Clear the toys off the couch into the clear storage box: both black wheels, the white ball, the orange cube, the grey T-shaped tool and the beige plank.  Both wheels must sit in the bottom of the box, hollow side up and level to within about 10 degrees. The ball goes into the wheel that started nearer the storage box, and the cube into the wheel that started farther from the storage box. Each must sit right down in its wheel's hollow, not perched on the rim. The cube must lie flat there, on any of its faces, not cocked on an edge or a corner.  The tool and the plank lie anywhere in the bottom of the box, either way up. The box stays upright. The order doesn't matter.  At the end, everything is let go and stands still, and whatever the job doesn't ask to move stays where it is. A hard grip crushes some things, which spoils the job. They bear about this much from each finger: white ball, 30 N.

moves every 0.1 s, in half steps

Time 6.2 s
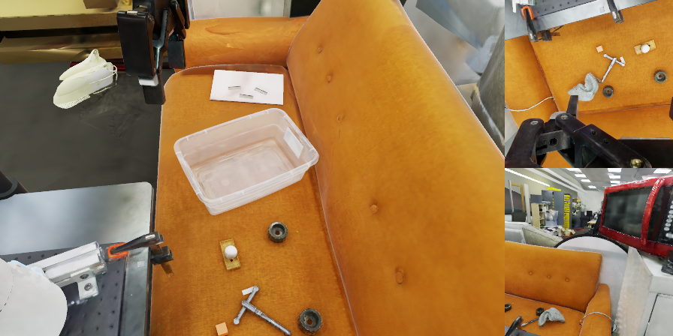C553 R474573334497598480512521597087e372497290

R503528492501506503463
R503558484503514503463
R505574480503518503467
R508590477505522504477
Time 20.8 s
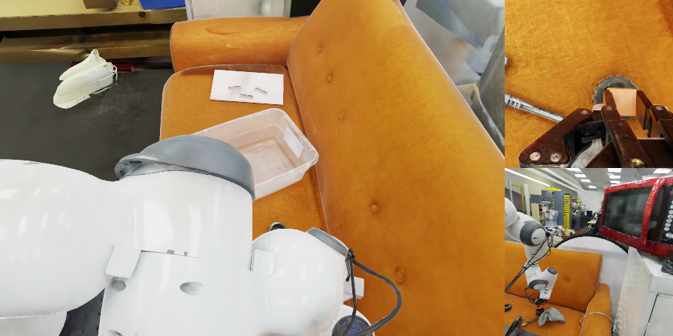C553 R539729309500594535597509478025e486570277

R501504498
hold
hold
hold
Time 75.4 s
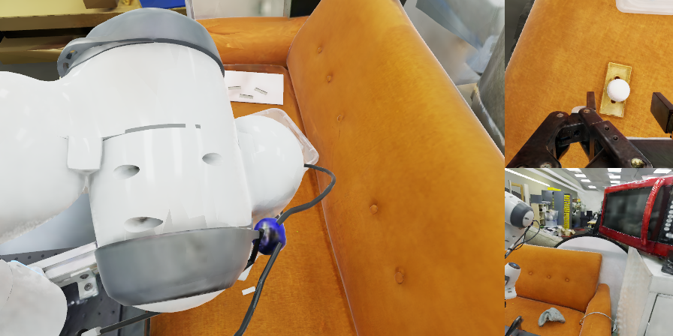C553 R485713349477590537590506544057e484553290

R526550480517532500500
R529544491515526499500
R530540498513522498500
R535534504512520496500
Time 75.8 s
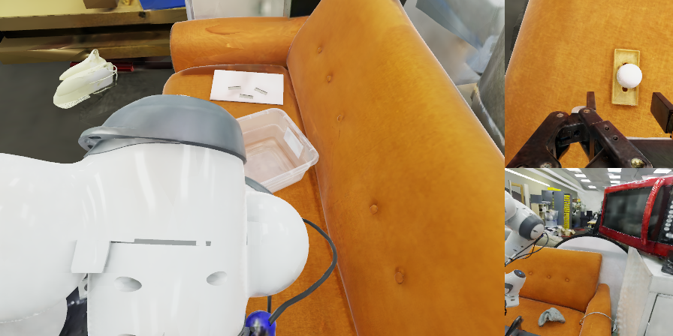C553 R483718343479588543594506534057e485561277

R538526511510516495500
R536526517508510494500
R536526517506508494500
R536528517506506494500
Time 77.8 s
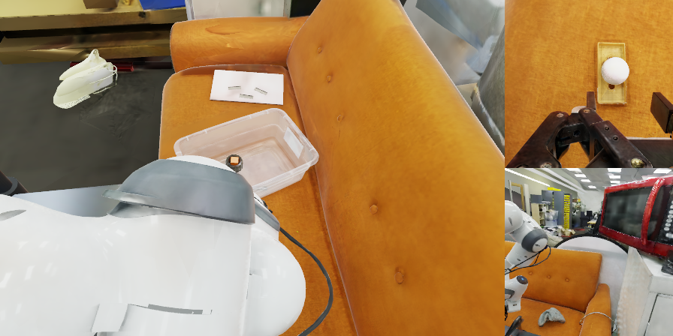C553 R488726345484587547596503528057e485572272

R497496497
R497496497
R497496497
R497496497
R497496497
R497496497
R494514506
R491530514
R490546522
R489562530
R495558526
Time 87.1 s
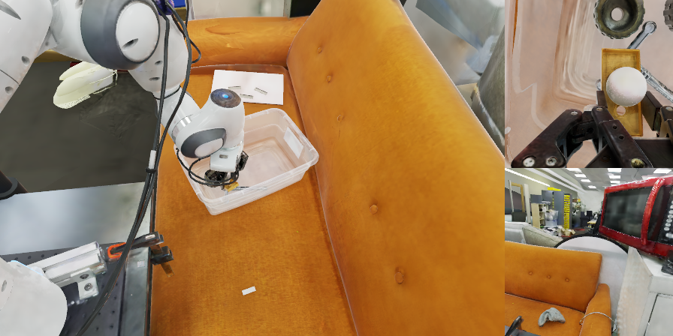C553 R482721404496600504578501563039e444561358

R496516522
R499514515
R502510507
R501504503
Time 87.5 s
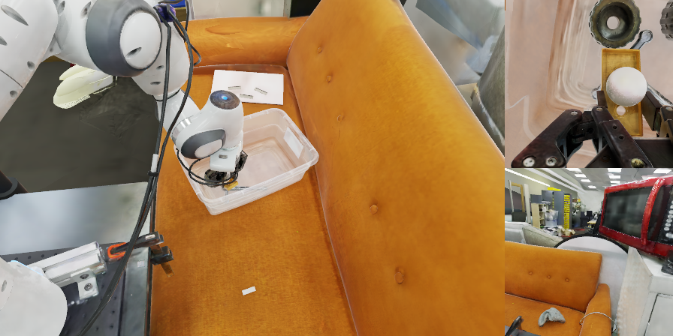C553 R481724406496600505578500563039e444564358

hold
R501496498
R499494497
R499494497
R499494497
R499494497
R499494497
R499494496
R499494497
R500500489494496498490
R500506483489494496490
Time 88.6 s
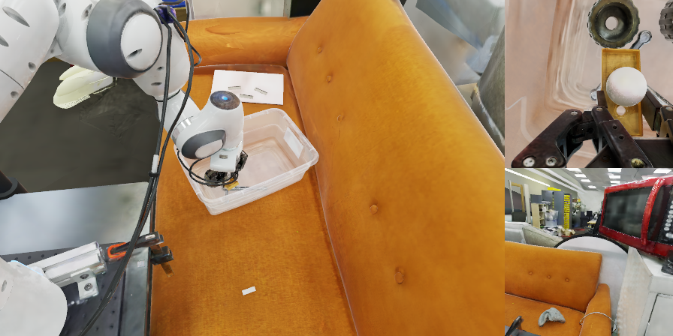C553 R482724407496600505578500563039e444564358

R500506481489494496490
R498512482484496492490
R497516484481498489490
R496516486477500488490
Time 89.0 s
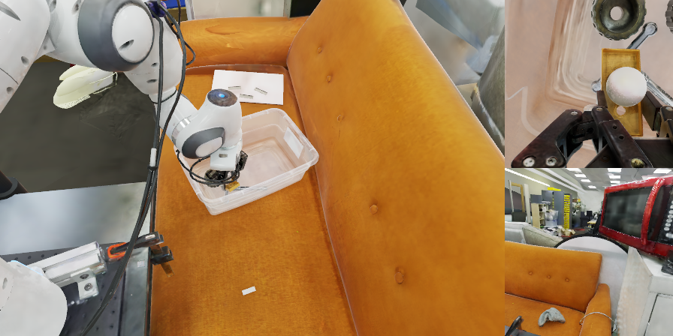C553 R482724405500600500575501566039e440565361

R496516492477502486490
R498512499479502486490
R501510504482502485490
R502508505481502487490
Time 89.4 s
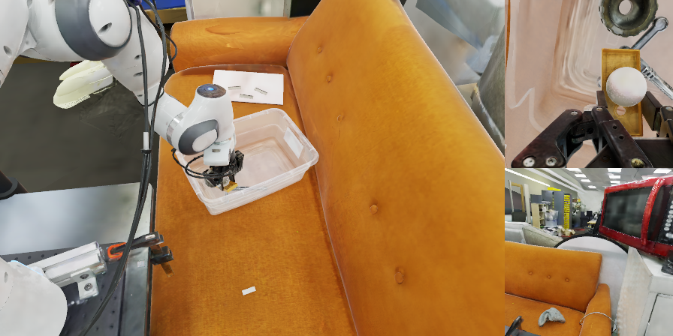C553 R481724404506599491575502566039e431566364

R502506505481502487490
R504504508483502488490
R504504508484502486490
R503504510484502486490
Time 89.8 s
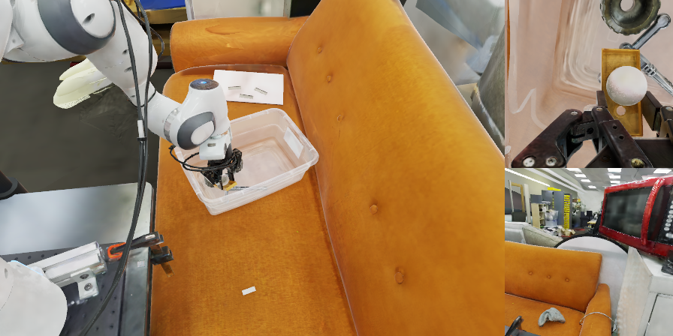C553 R481724404510598485575502566039e425568366

R503504510482502485490
R503506510487502489490
R504508508491502490490
R504508506494502494490
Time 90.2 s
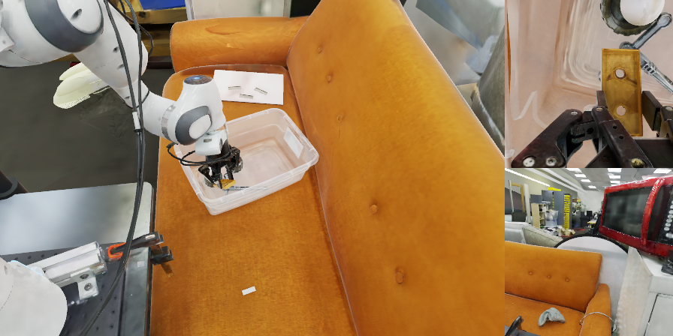C553 R480723405514597480576502565039e420569367

R507508505495502496490
R507506505495502496490
R504506506
R502506507
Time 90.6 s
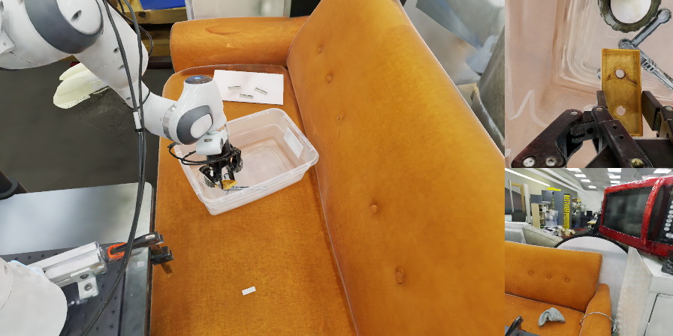C553 R481724405515597479576502565039e420570368

R500506506
R499504504
hold
hold
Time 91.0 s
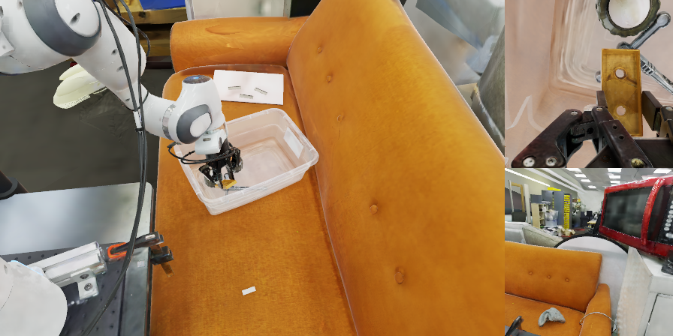C553 R481725405516596478576502565039e419572368

hold
hold
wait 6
R499460502
R503422503
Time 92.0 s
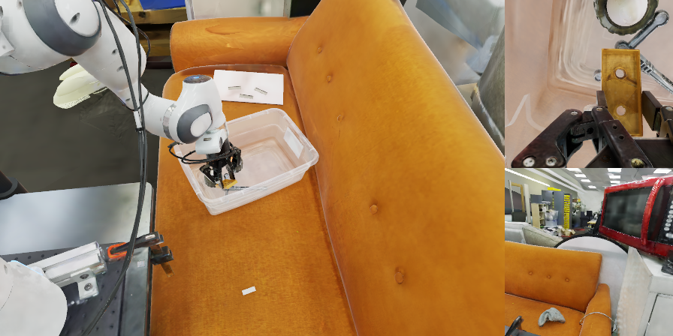C553 R482724406517596478576502565039e419571368

R516388516503502503490
R524364523504504506490
R528382529512514513490
R530410530519524519490
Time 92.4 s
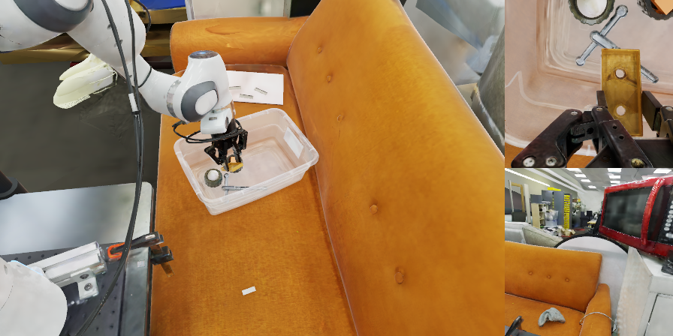C553 R487708412515597481579500561039e421561367

R534446531526530522490
R536472536531534526490
R535494546536536525490
R537506558539536522490
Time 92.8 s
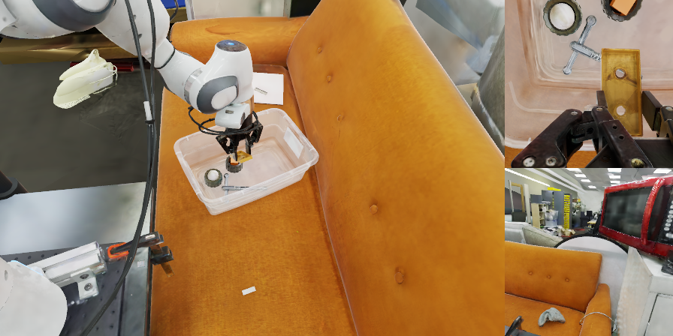C553 R494703415503600492589501545039e432556363

R534522561540536518490
R536536561542534515490
R534558554543534511490
R532574547544536509490
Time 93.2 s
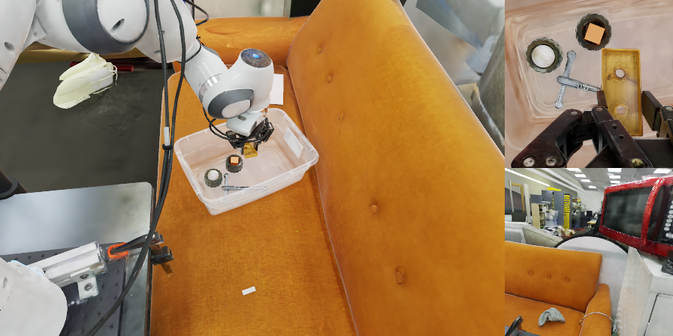C553 R498705422494599511596503529039e443559358

R529590538540536506490
R527596533539534503490
R525604526528524499490
R520606522518516496490
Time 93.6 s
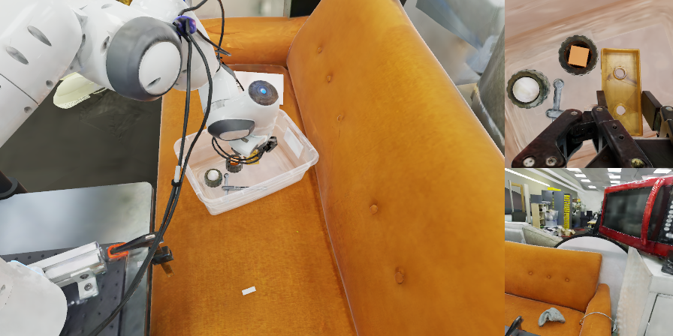C553 R500717425492596527599504515039e452570354

R519598519510508495490
R514588520508506494490
R513576517506504494490
R512564513506504494490
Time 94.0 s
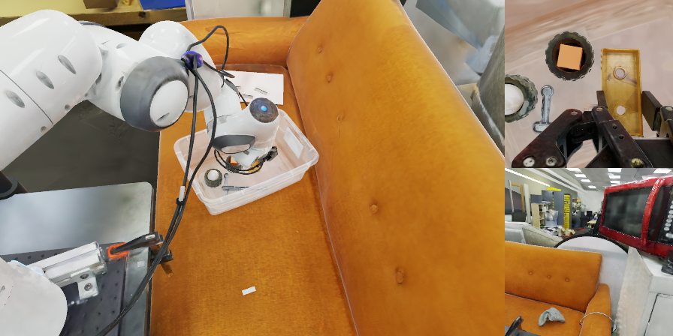C553 R501728427493595529599503513039e452582353

R511556510505504493490
R508542507504504495490
R506536506504504495490
R504534506502504494490
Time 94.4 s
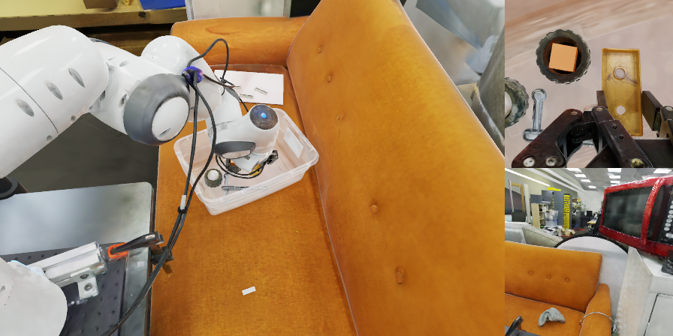C553 R502732427494595530599502513039e452588352

R503534503
R501536503
R502538501
R503536499
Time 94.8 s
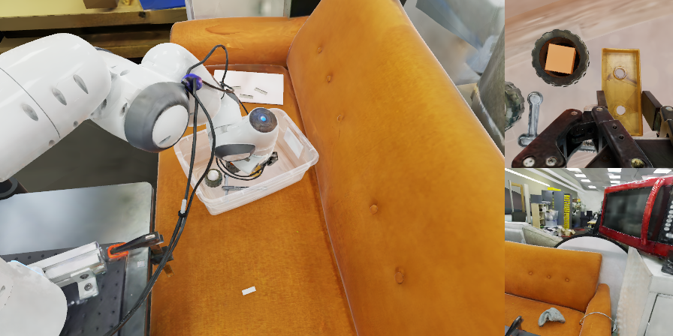C553 R502735428494595531599502513039e451591352

R503530499
R503524499
R501520498
R501516496
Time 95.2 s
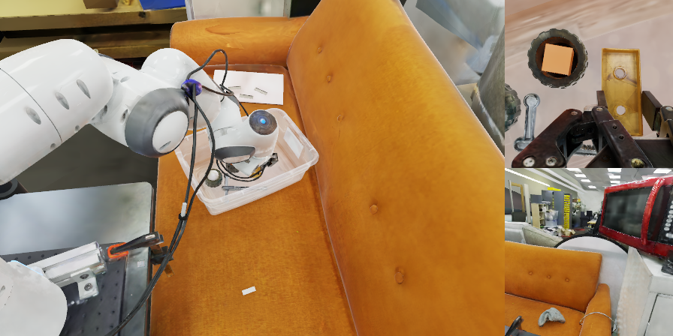C553 R503736428495595532599501513039e451593351

R499516496
R499516496
R501512496
R505506498
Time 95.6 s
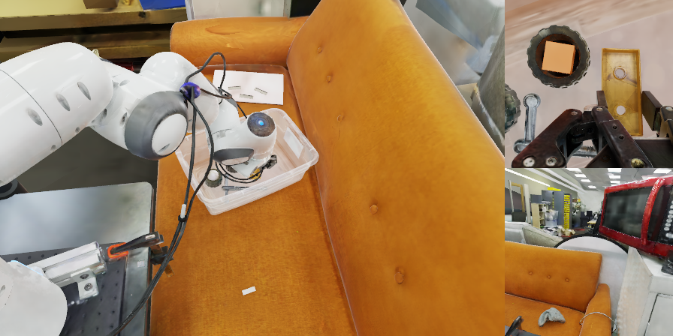C553 R502738428496595531599501512039e450595351

R504502499
R504498499
R503496499
hold
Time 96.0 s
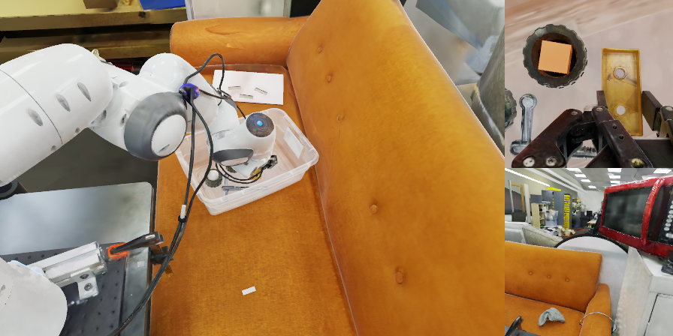C553 R503738428497595531599499512039e450595351

hold
hold
R498498499501500503515
R498498499501500503515
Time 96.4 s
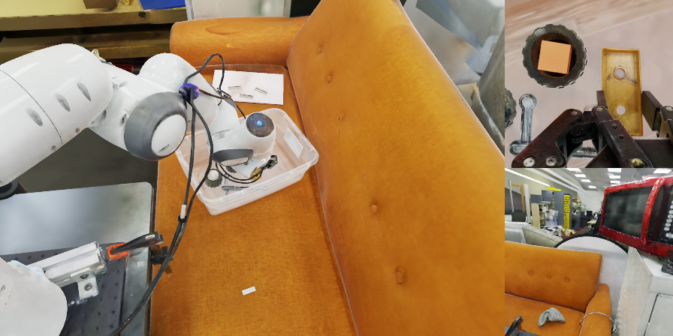C553 R503738428497595531599499512039e450595351

R498498499501500503515
R498498499501500503508
hold
hold
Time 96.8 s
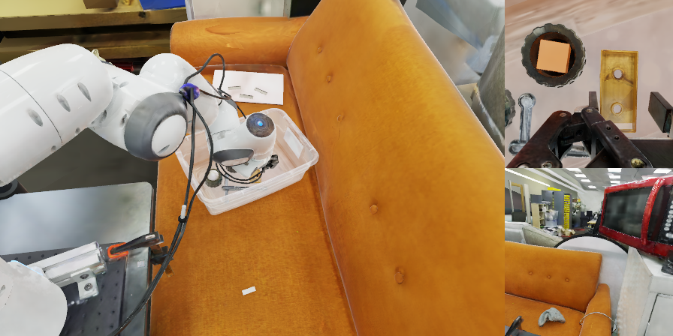C553 R503738428497595531599499511053e450595351

hold
R496498501
R496498501
hold
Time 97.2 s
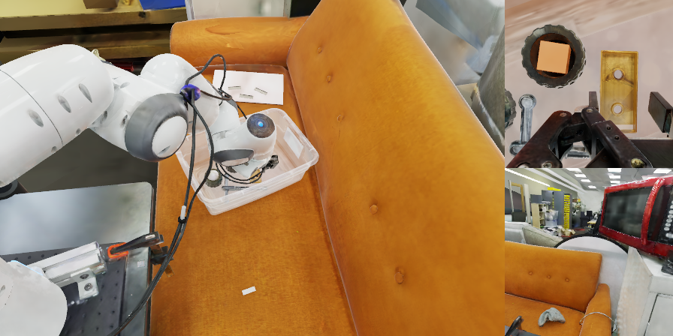C553 R503738428497595532599500511053e450595351

hold
R498480499
R498460499
R499428497
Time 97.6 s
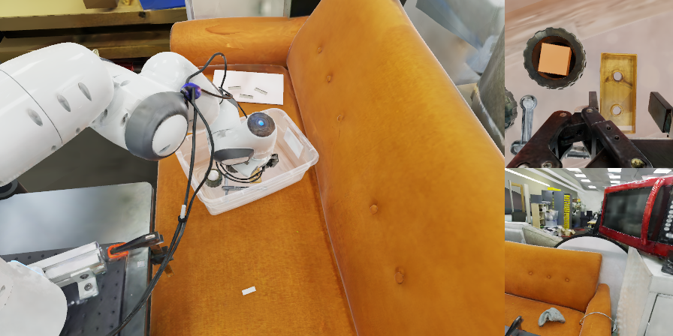C553 R503736429496595532599500512053e451593351

R498402495
R496378492498500499533
R494364487498500499533
R490356481496500499529
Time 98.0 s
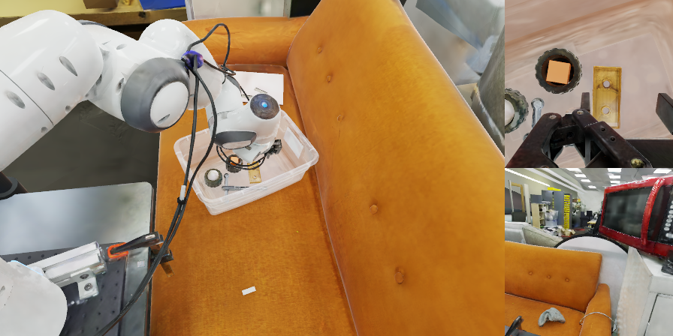C553 R504721431496594533599500513071e453579353

R487356476496502501520
R486396474496502501511
R487436472
R487472470
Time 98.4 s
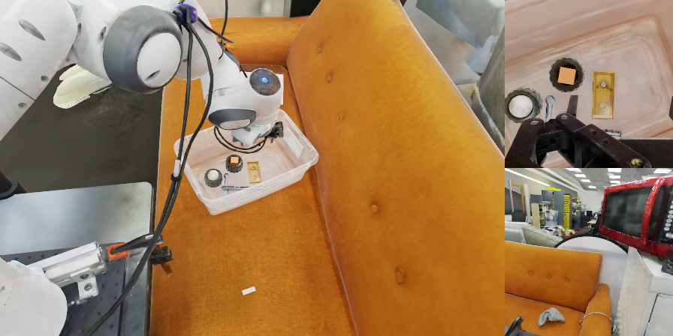C553 R504706431496594533599500513086e453563353

R490494473
R497500480
R503498491
R510494497
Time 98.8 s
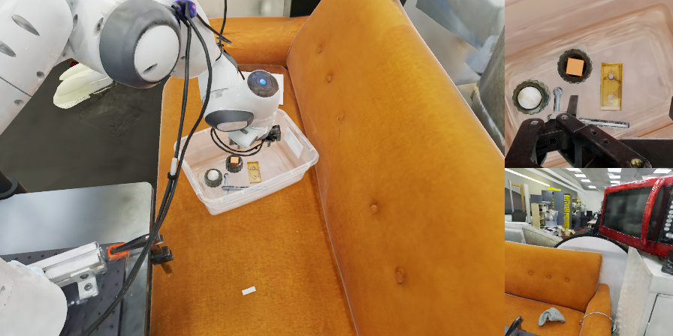C553 R502706428495595531599502512086e452561353

R509492503
R507494505
R503498503
hold
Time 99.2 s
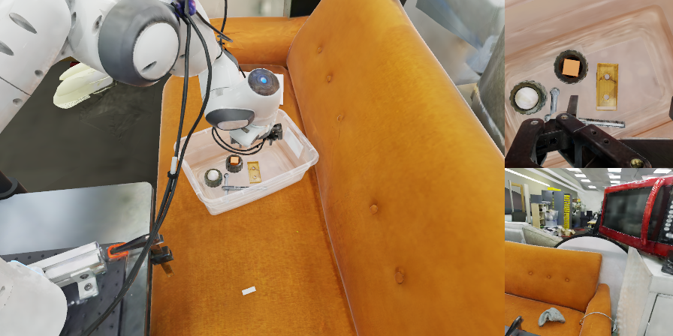C553 R503705428496595531599501512086e452560353

hold
R499504502
hold
hold
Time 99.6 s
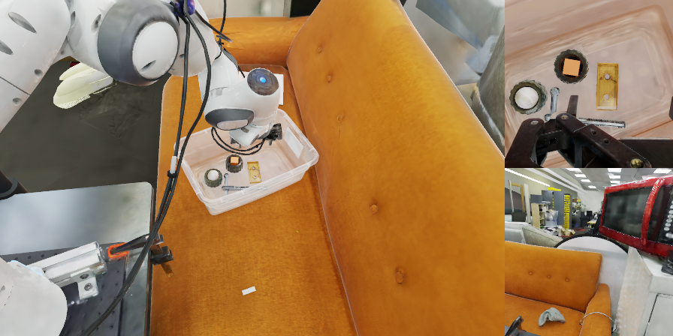C553 R503705428496595531599501512086e452560353

hold
hold
hold
hold
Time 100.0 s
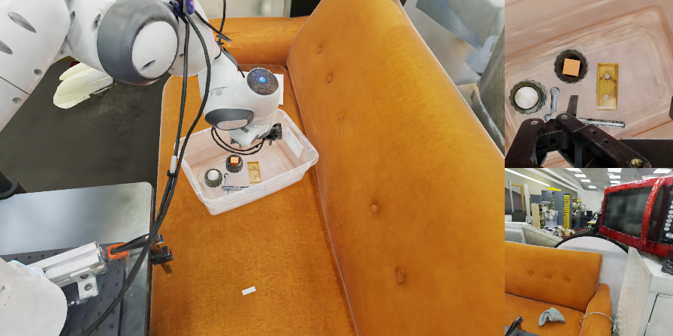C553 R503705428496595531599500512086e452560353

hold
hold
hold
hold
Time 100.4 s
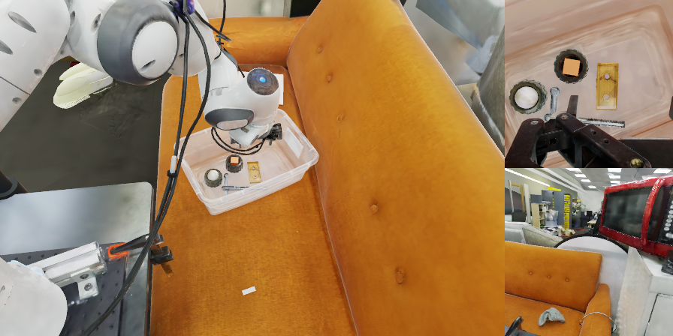C553 R503705428496595531599500512086e452560353

hold
hold
hold
hold
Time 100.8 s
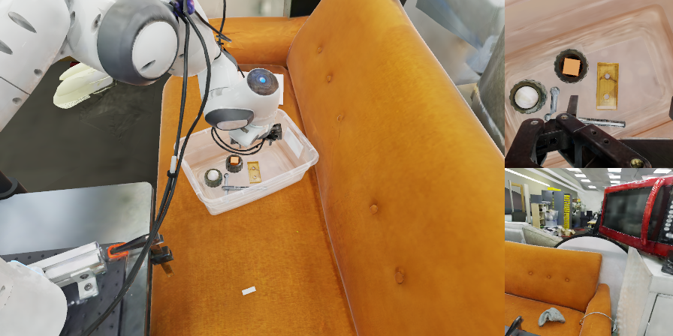C553 R502705428496595531599500512086e452560353

done
